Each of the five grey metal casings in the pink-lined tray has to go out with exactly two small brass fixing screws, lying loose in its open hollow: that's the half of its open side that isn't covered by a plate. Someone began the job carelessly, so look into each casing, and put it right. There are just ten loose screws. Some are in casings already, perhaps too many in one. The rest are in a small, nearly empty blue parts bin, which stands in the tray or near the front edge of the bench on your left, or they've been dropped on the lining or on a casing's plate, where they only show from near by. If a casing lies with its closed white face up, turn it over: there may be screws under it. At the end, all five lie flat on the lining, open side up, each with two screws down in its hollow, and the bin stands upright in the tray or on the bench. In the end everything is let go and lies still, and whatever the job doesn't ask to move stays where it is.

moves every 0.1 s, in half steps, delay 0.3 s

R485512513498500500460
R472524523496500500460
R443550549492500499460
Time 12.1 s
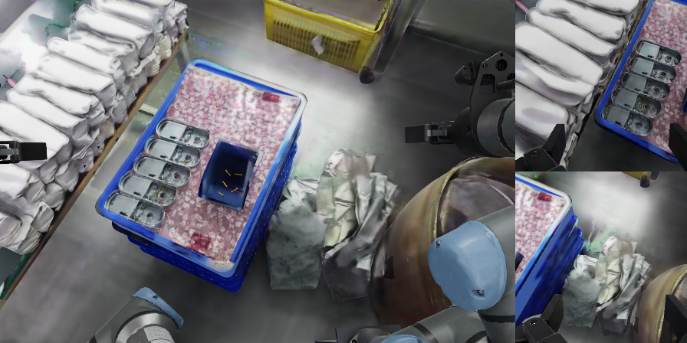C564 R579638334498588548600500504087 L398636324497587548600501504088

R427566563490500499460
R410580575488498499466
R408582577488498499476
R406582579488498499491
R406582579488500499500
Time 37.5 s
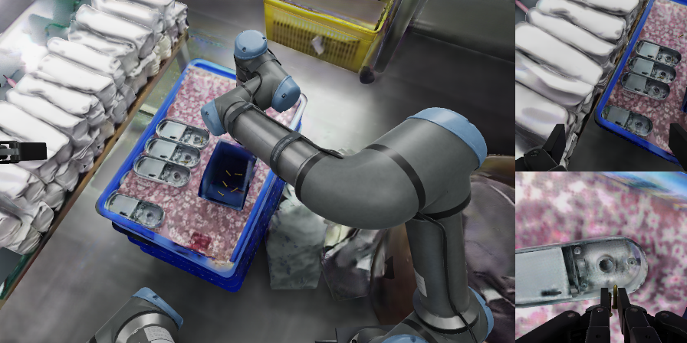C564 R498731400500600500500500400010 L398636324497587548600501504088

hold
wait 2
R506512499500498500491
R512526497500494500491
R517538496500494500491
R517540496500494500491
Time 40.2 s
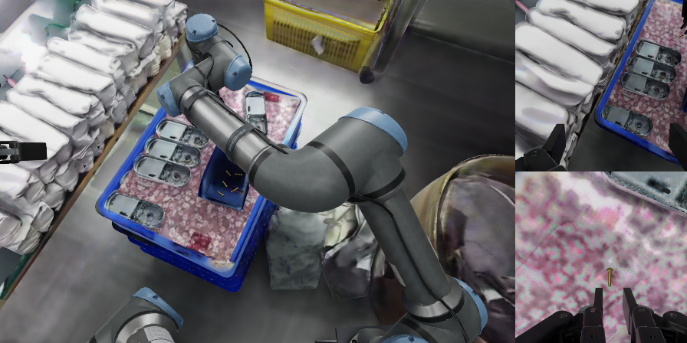C564 R467734417500600500545500411019 L398636324497587548600501504088

R508522505500502500500
R512544505
R514558505498504500500
R508552503
R504538502
R502520500
R502512500
R502504500500500500481
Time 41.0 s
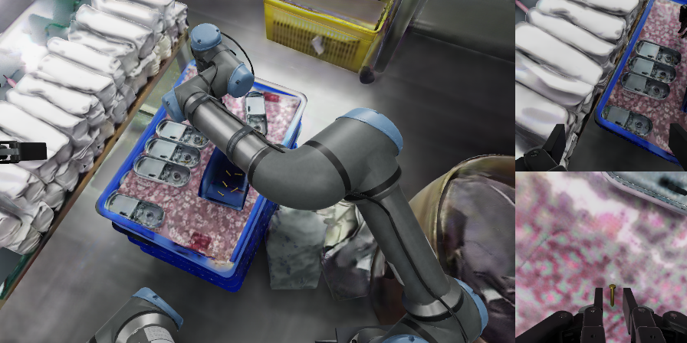C564 R469743418500600500543500410019 L398636324497587548600501504088

R502504500500500500481
R502504500500500500483
R502502500500500500495
R502502500500500500495
R502502500500500500495
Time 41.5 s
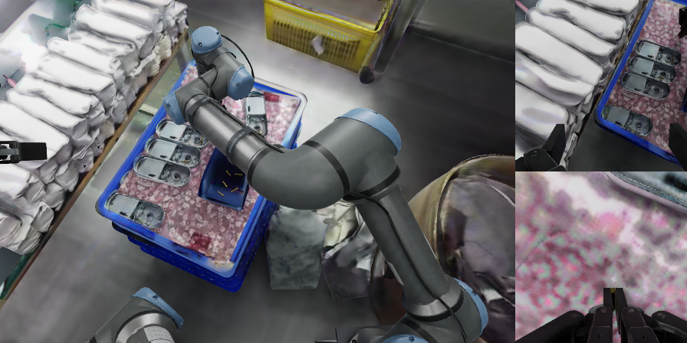C564 R469744418500600500543500410005 L398636324497587548600501504088

hold
R502484498
R502466498
R500442498
R496426500
R467438467502512500495
R441454432502524500495
R417474405502532500495
R417480403500532500495
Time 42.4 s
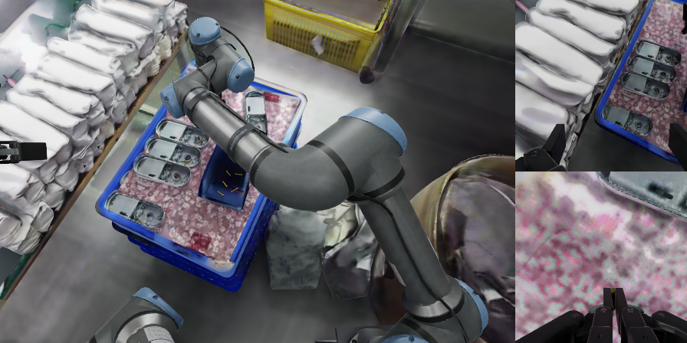C564 R468734416500600499542499409005 L398636324497587548600501504088

R431488423500526500495
R449488443500518502495
R475492473502508502495
R487492487
R496494500
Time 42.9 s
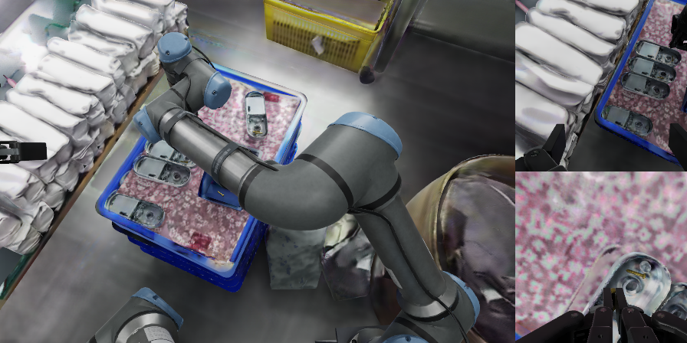C564 R452732398501600499521499402005 L398636324497587548600501504088

R498494500
R498494500
R498494500
R498496500
hold
hold
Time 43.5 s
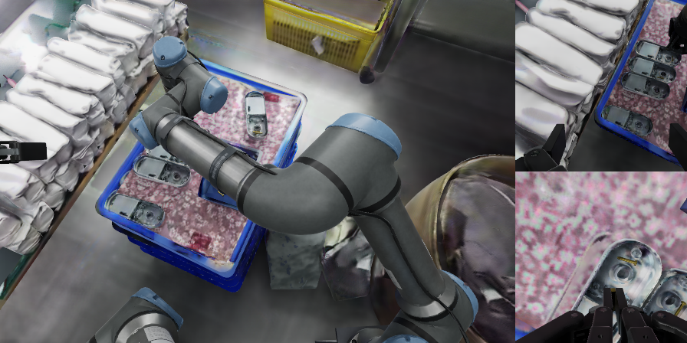C564 R451731396500600500519500402005 L398636324497587548600501504088

hold
R506512501
R514526501
R518536502500502500495
R520540504
R512530503
R508520503
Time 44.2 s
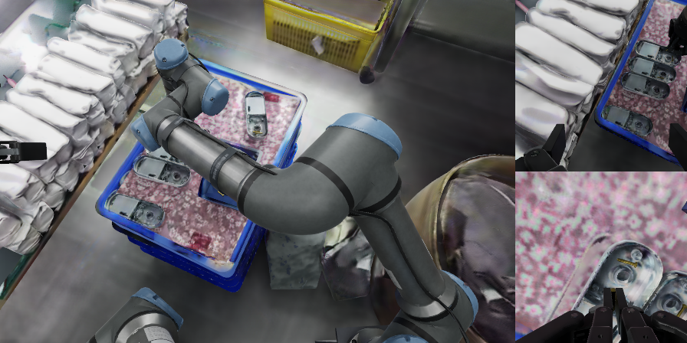C564 R452734396499600500519500402005 L398636324497587548600501504088

R502508500498502498514
R502506500498502498508
R504484500498502500508
R504462498
R515422475500518500507
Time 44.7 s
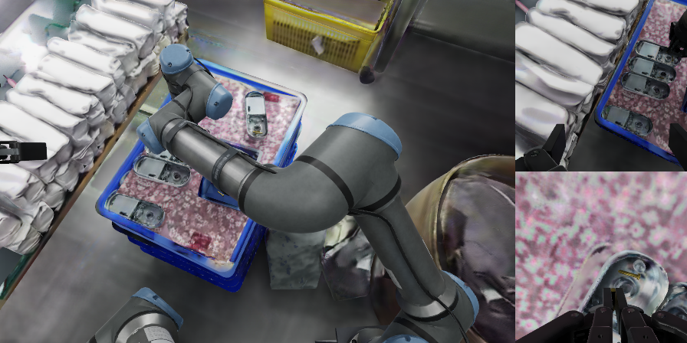C564 R453737396500600500518500402011 L398636324497587548600501504088

R525396456502536500507
R547410416500558500506
R561440396500566500500
R571474376500572500500
R569486376500572500500
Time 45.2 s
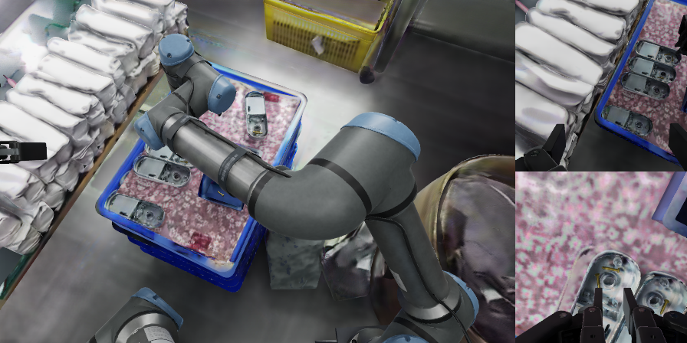C564 R458722389500600500499500400020 L398636324497587548600501504088

R569502378500570500500
R566508382500568500500
R551516411500552500500
R535516435500538500500
R515510471500516500500
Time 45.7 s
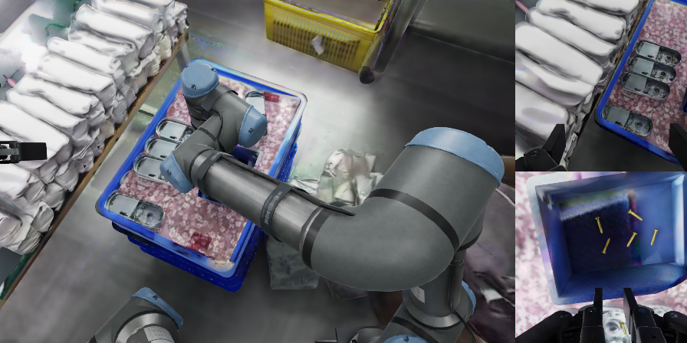C564 R473719364500600500450500414020 L398636324497587548600501504088

R505502486500506500500
hold
hold
hold
R496522500500504500500
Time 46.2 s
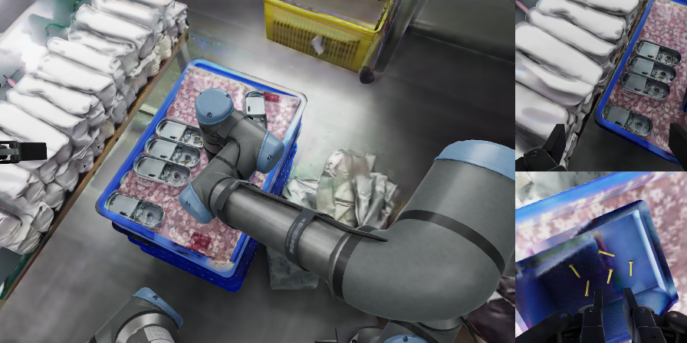C564 R479722353500600500433500426020 L398636324497587548600501504088

R494546499500508500500
R494588499500510500500
R496610498500508500500
R500598498
R500570498
R500534498
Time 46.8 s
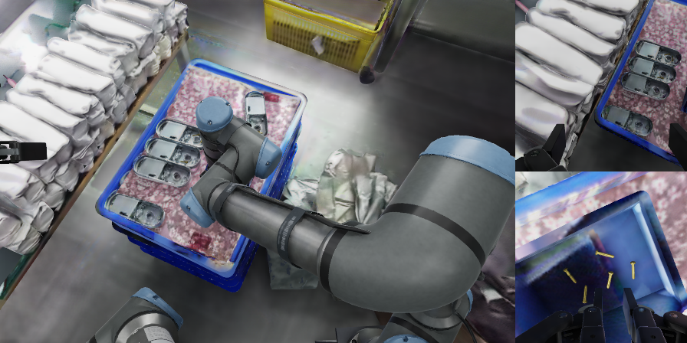C564 R478734354500600500429500430020 L398636324497587548600501504088

R502518498
R502504498500500500480
R500504498500500500480
R500504498500500500483
R500504498500500498495
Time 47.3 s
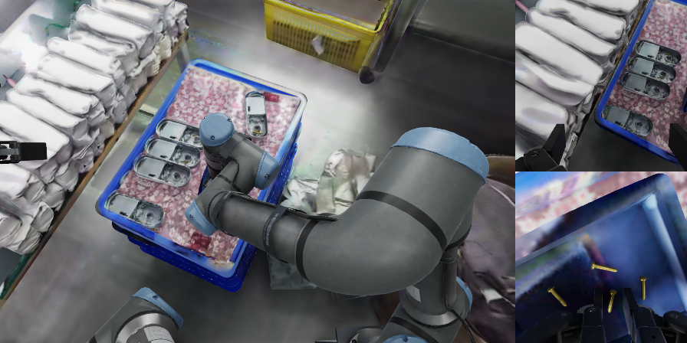C564 R478743353500600500428500430019 L398636324497587548600501504088

R502502498500500498495
R502502498498500500495
hold
hold
hold
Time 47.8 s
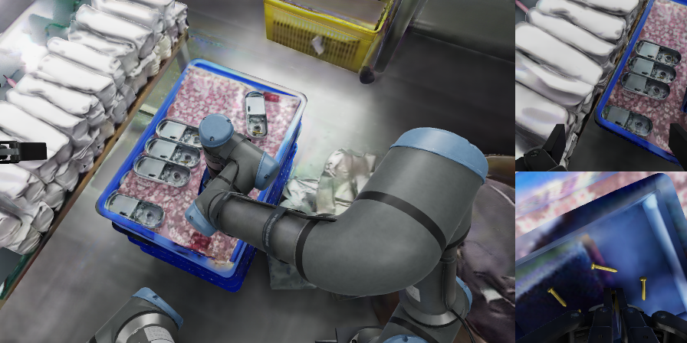C564 R478743353500600500428500430005 L398636324497587548600501504088

hold
R500484500
R500466500
R500428500
R498404502
R493386505
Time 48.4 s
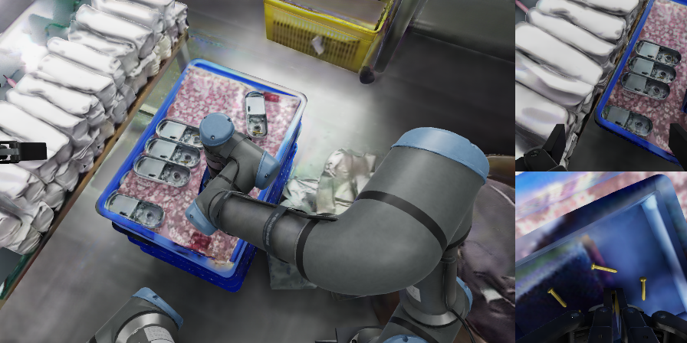C564 R478741353500600499428500430005 L398636324497587548600501504088

R491386509
R460438540
R431492569
R411536589
R413540590
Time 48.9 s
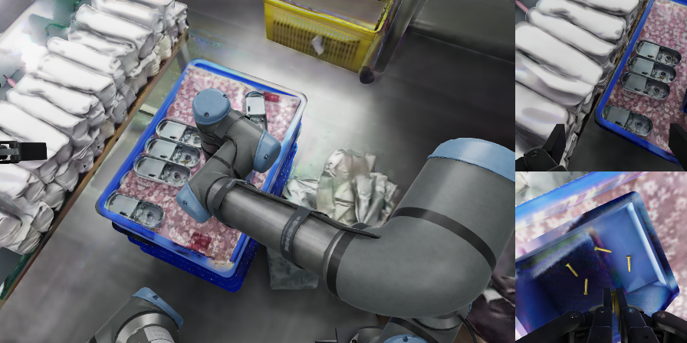C564 R476719355500600499428499430005 L398636324497587548600501504088

R417540586
R419538582
R440530560
R455522544
R480510520
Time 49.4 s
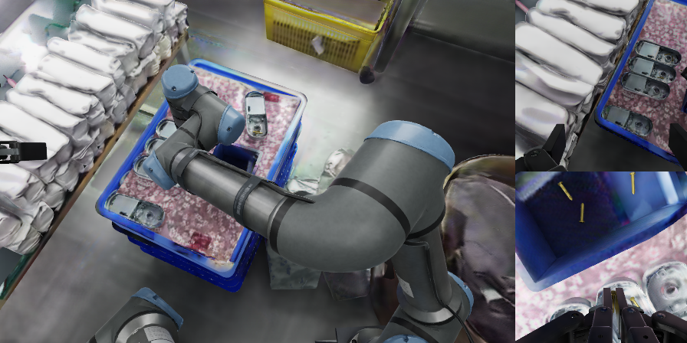C564 R456728375500600499428499430005 L398636324497587548600501504088

R491504511
hold
hold
hold
hold
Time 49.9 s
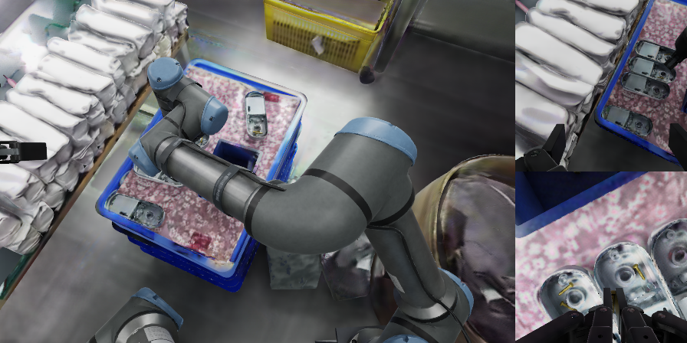C564 R450731381500600499428499430005 L398636324497587548600501504088

R505514494
R507526489
R510538483
R508536485500502498495
R505524490
R502512496
R500502498500500500514
R498502498500500500508
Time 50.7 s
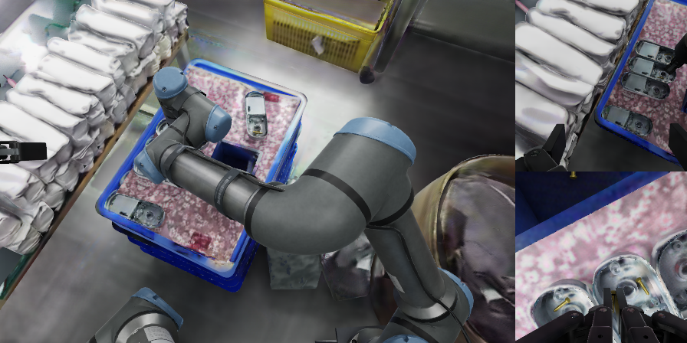C564 R452737378500600500428500431005 L398636324497587548600501504088

R500478498502500500508
R500456498
R519414490505498507507
R534388479511496513507
R574402459518492522506
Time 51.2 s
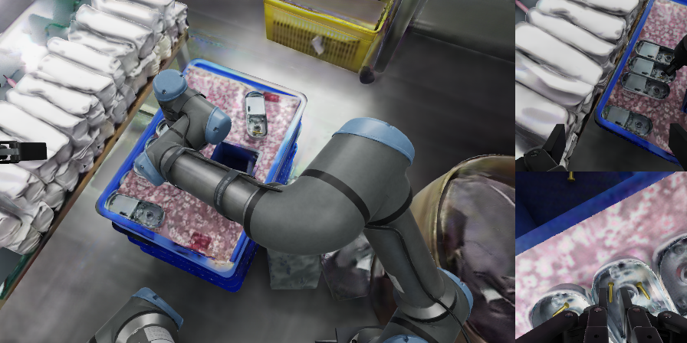C564 R452735378501600500428500431013 L398636324497587548600501504088

R602436446524490524500
R621480436525490527500
R617496435525490527500
R591514451520492520500
R564518464515494516500
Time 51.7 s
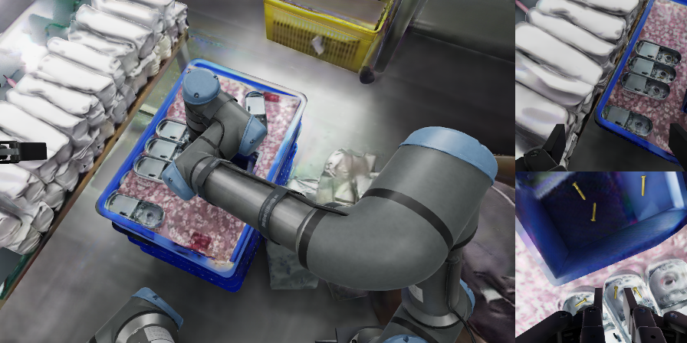C564 R466719370487599511431499427020 L398636324497587548600501504088

R528512485505498507500
R513504493
R500496502
R500496502
R500496502
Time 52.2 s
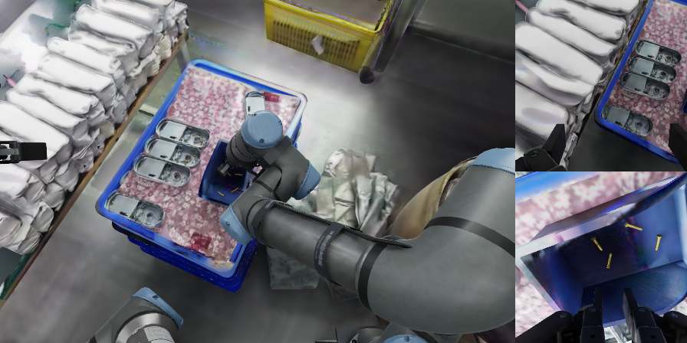C564 R482722361474594522435500424020 L398636324497587548600501504088

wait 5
R498514504
R493528507502498500500
R485560513
R478582516500496500500
R476592518
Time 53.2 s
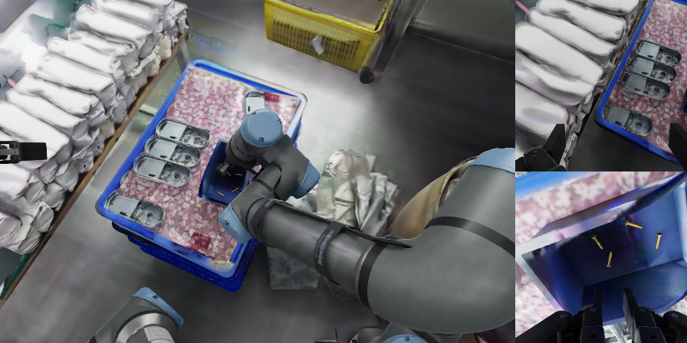C564 R482723362474594522435500424020 L398636324497587548600501504088

R476582518
R485560513
R489542509
R494520503
R498512502
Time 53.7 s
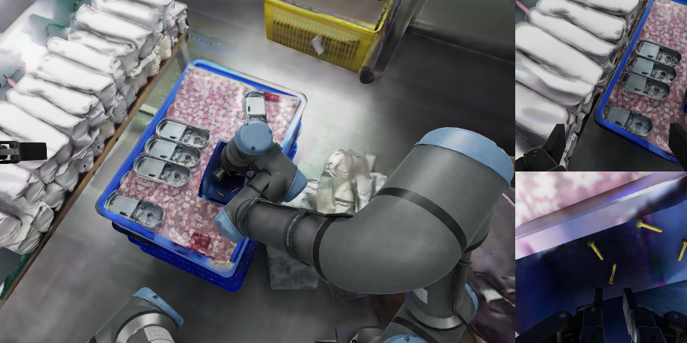C564 R477740366473594522436500423020 L398636324497587548600501504088

R500506498500500500480
R500506498500500500480
R500506498500500498483
R500506498
R500506498
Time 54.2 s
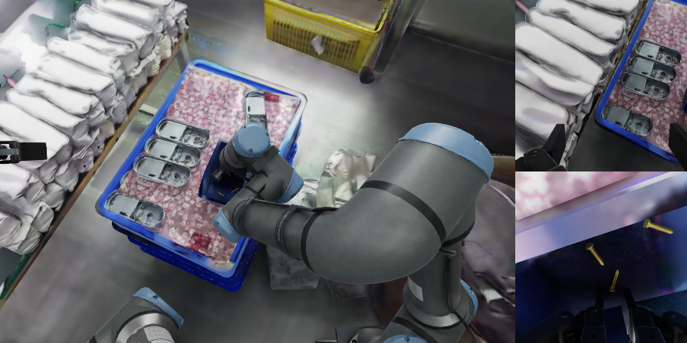C564 R476742366473594522436500423010 L398636324497587548600501504088

R502504498
R502504498
R500504498
R500504498
R502504498
R502484498
R500462498
R500420498
R498392500
